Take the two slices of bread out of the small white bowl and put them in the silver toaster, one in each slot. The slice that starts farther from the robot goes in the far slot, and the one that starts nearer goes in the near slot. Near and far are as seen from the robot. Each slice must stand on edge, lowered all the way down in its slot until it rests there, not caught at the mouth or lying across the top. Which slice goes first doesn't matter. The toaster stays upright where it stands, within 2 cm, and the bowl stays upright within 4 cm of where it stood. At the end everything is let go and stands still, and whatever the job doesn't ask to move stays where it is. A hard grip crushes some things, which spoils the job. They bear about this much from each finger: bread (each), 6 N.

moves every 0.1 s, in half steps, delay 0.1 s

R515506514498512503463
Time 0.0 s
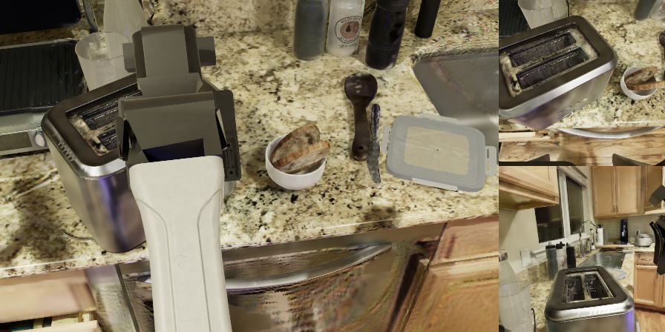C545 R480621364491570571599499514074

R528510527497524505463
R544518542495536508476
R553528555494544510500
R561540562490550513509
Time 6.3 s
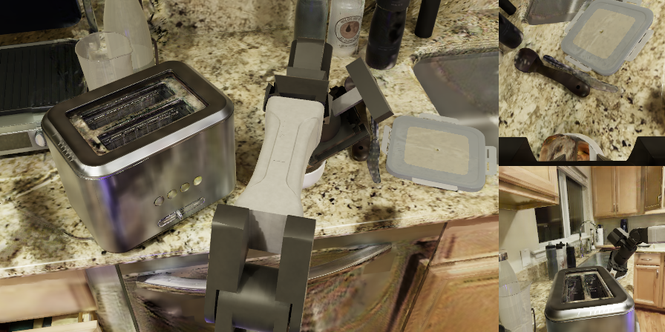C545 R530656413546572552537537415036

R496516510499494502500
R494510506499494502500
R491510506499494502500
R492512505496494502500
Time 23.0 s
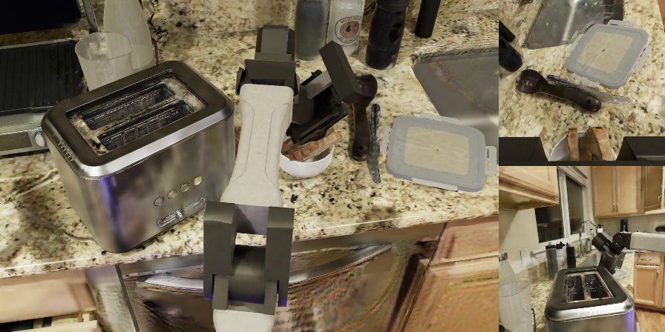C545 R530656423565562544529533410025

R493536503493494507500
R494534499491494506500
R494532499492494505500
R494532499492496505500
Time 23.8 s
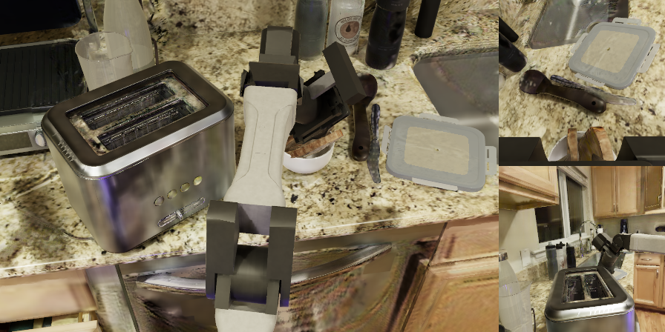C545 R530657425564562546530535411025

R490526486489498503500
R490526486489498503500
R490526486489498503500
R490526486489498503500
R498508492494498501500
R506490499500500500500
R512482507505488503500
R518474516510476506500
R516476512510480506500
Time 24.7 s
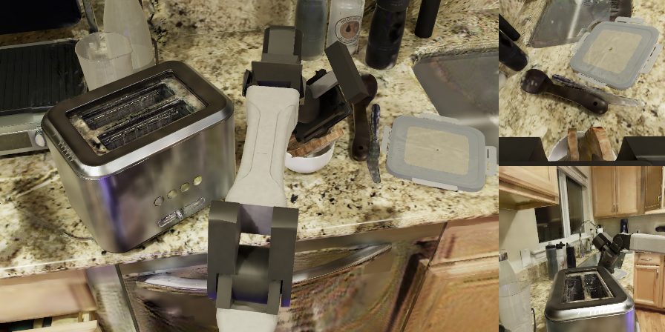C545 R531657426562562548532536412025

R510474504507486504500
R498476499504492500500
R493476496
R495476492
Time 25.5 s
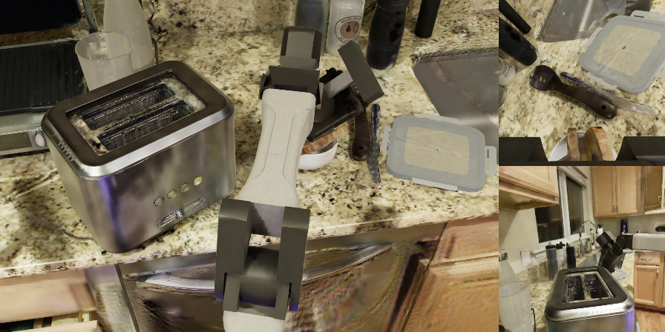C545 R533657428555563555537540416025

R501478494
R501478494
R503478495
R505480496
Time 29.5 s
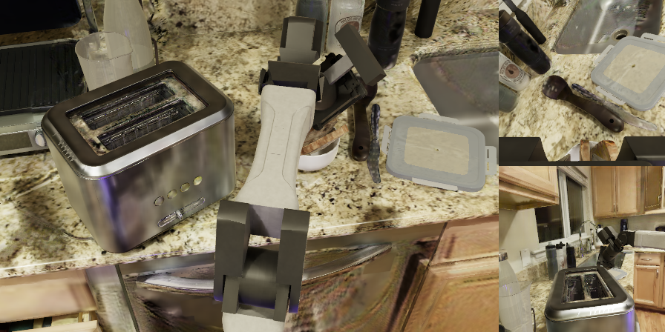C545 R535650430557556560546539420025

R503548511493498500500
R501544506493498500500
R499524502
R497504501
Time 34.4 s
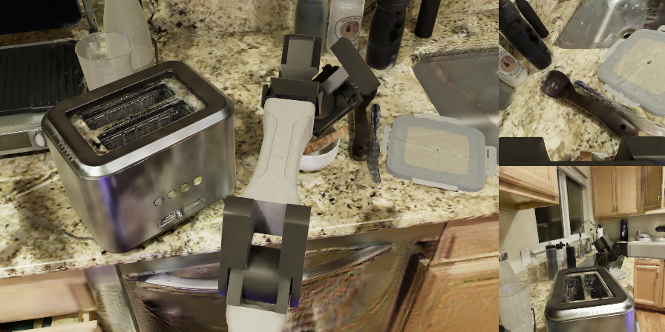C545 R536660437557554562550538422020

R501502494500500500495
R500504493500500500495
R501504491
R501502487
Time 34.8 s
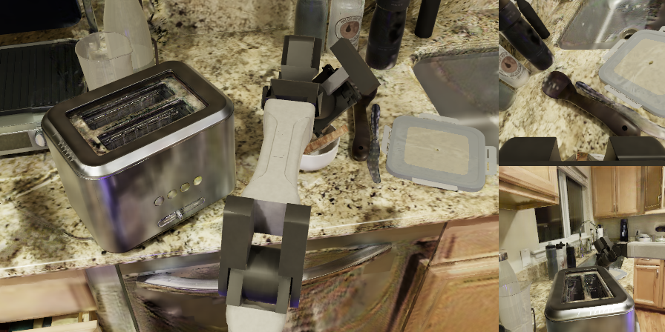C545 R536660437557553563550538422013

R501494487
R501490487
R501488487
R501488487
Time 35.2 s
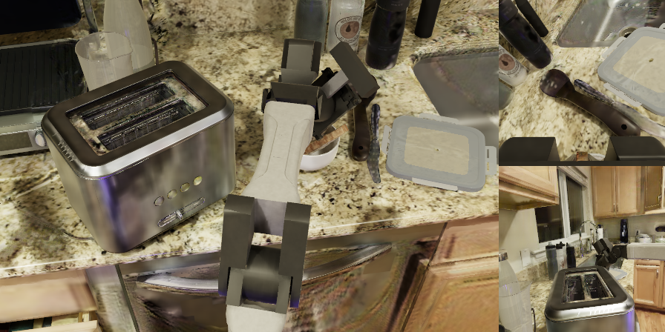C545 R536662437557554562550538422013

R500486488
R500488488
R501488491
R501488494
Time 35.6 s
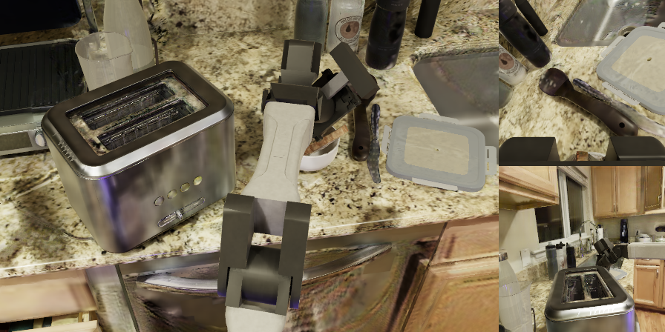C545 R536662436557554562550537422013

R501490498
R501494498
R501496498
R501496498
R501496498
R500496500
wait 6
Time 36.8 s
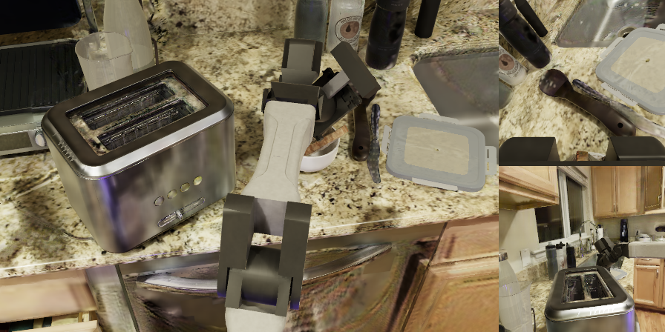C545 R536661436557554562550537422013

hold
hold
hold
hold
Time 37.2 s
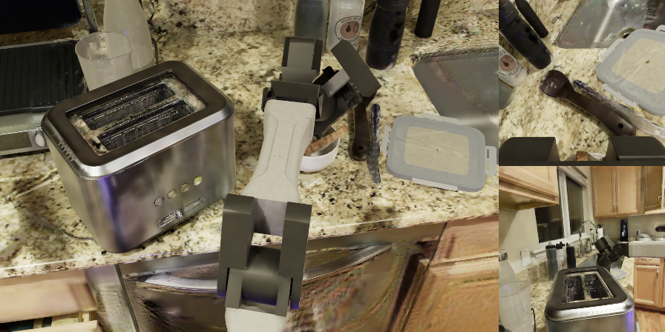C545 R536660436557554562550538422013

hold
R503496499
R503488499501500498500
R504474498504502490500
R505464496502504485500
R502444489502508471500
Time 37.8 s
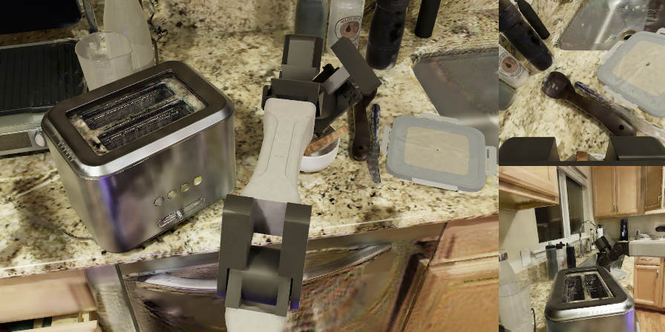C545 R536658436557553563551537422013

R499424483502512456500
R490404478502518447500
R484396473504524444500
R476394471510530447500
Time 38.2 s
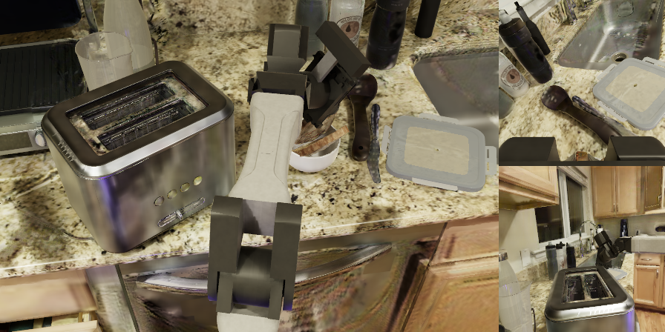C545 R536648433568543559553526420013

R473400464514536452500
R470418469518534467500
R465432476524528477500
R465444480527524486500
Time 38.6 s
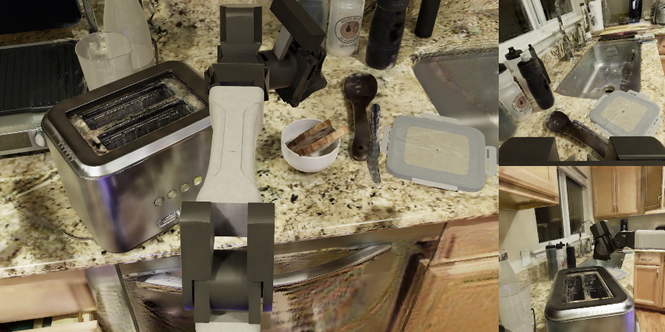C545 R529632429582523553549521415013

R463450484527522491500
R440434483538520496500
R415420482548518499500
R392406477558514506500
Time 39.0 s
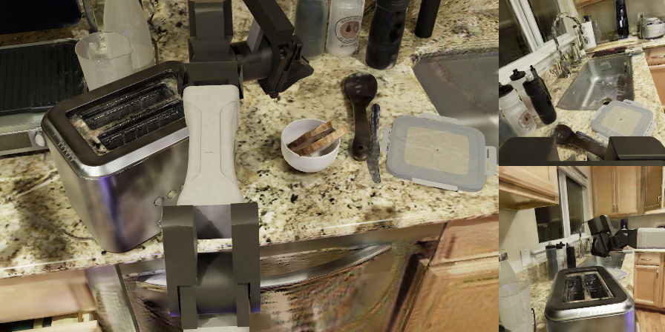C545 R522623426587513548544527414013

R382400473564510511500
R395422472552506511500
R412446475539502510500
R421468479528500508500
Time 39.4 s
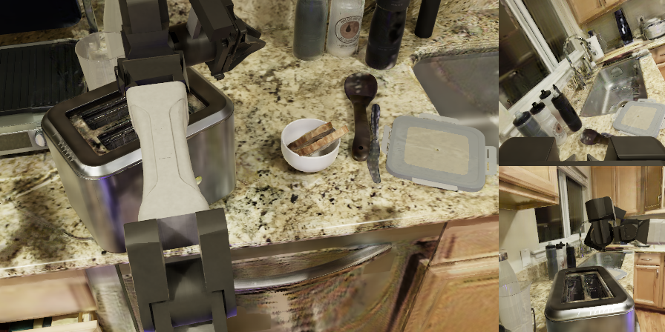C545 R503608423586503550543547423013

R446490488517500506500
R440502486508496503500
R430508484500490500500
R413506481495484497500
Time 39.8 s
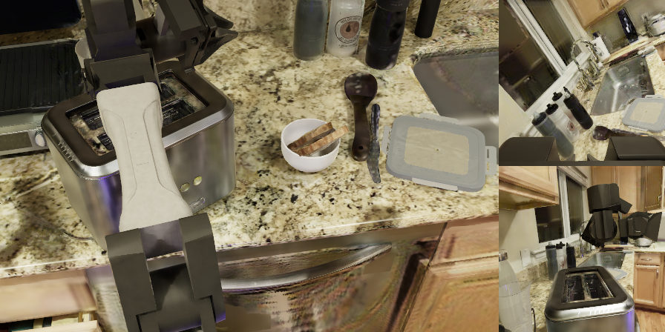C545 R493604420585501553545552427013

R428504483497486498500
R432508481492486495500
R438514482487488490500
R440522483484488488500
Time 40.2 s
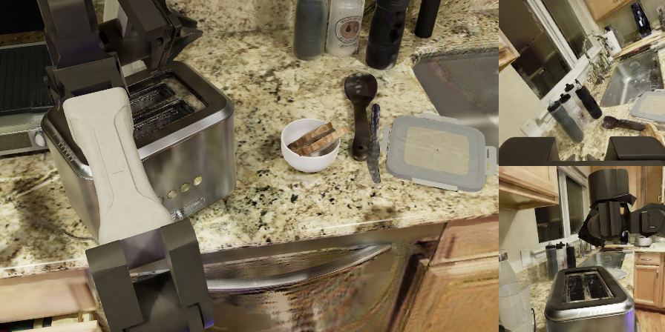C545 R481601417580501561552551431013

R440524486486488489500
R445520489488488493500
R464516494493492496500
R471516494493496496500
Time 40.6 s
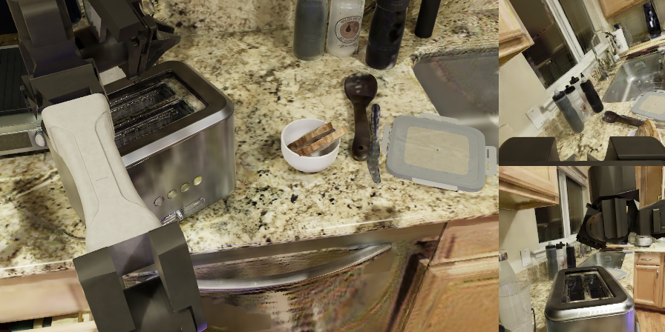C545 R474602415576501565558544432013

R475516494494496494500
R471518494493496493500
R469518493493496493500
R468518494494496494500
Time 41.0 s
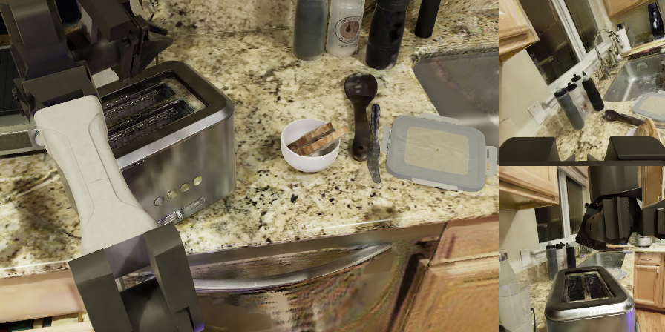C545 R471603414574502567561541432013

R471520494495496497500
R474520496
R480520497
R485520498
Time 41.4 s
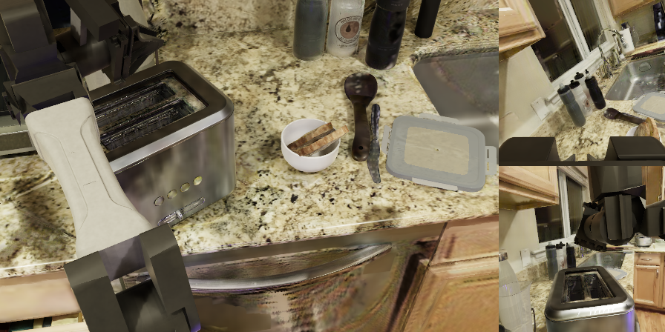C545 R468603413573502569563539433013

R489520498
R489520498
R489520498
R493516500
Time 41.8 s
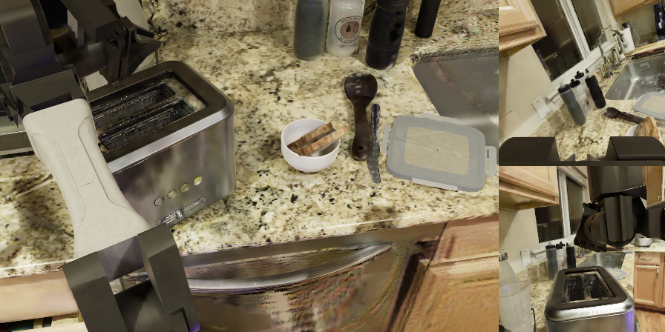C545 R467603413573502569563538432013

R497508501
R501504503
R501504503
R501504503
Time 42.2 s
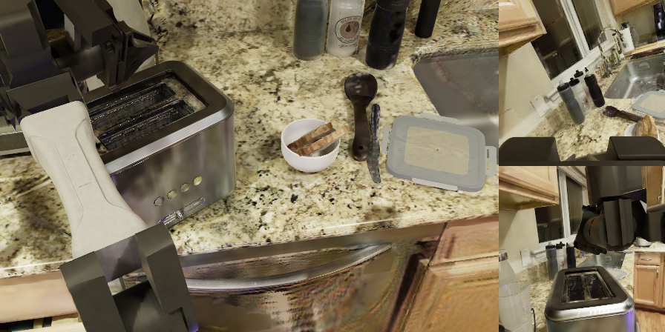C545 R466605413573502568563537432013

R501504503
hold
hold
hold
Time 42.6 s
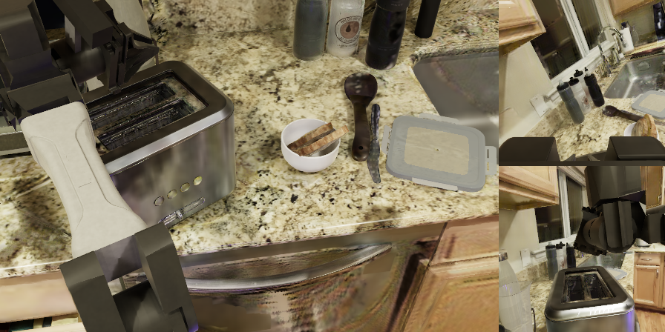C545 R466605413573502568563537432013

hold
hold
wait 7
R499500502499500497512
R499500502499500497512
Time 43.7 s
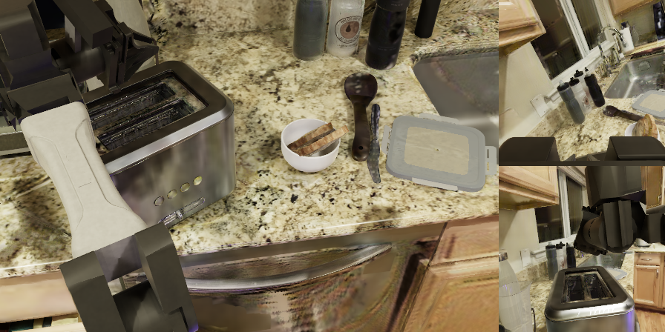C545 R466605413573502568563538432016

R500500500498500499506
hold
hold
hold
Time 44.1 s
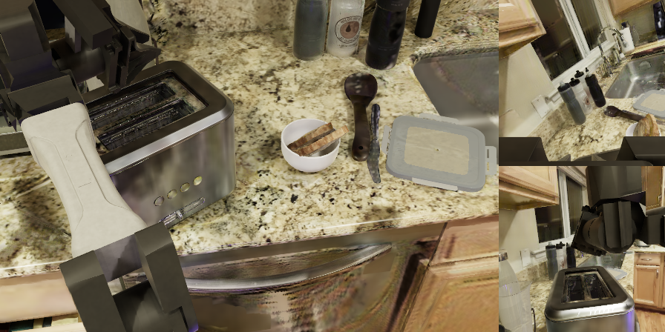C545 R466605413573502568563539432025

hold
hold
hold
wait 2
R499504502
